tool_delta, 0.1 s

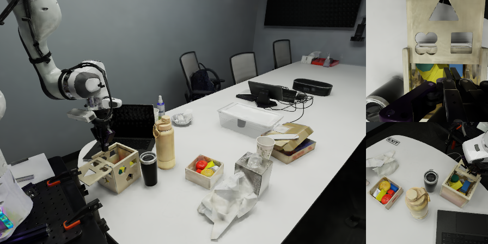R -331 486 741, 1 98 -18, -82 12 56, 5. Camera 675, -1 45 89, 100 2 0

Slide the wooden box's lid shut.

R543496516492513497495
